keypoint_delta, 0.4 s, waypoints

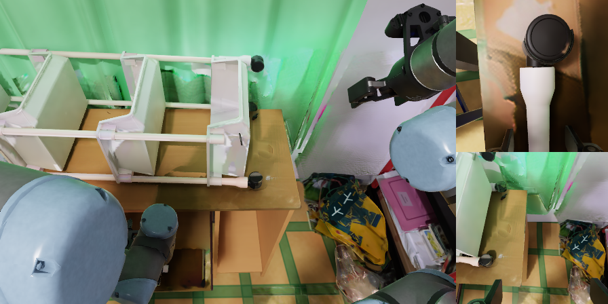R 309 436 460, -4 89 46, 100 -1 10, 88. L -157 923 284, -14 99 0, 2 0 100, 54. Camera 847, 4 80 60, 100 -4 0

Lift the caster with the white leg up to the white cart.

L498505500500499446501499554
